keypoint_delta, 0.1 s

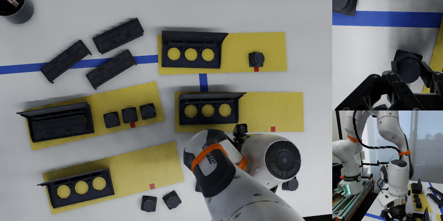R 255 919 -59, 3 100 -2, -9 2 100, 40. Camera 966, 6 100 5, 100 -6 0

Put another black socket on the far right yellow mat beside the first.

R500423545491502544497499465
